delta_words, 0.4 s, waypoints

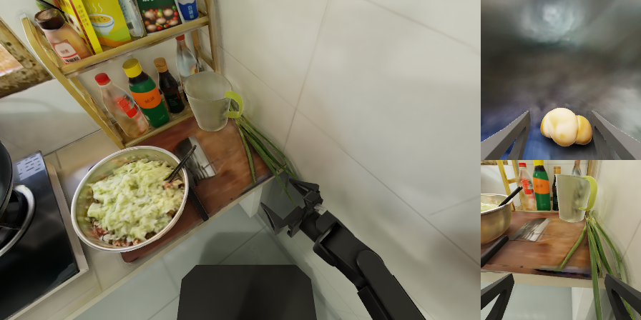R 96 511 198, -63 18 75, 77 1 64, 99. L -611 452 128, -35 71 61, 87 0 50, 66. Base. Camera 613, 0 86 50, 100 0 0

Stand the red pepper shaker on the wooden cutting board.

R right 0 tipaway 0 close 1 L right 3 up 5 away 2 tipleft 1 open 2 B500500500
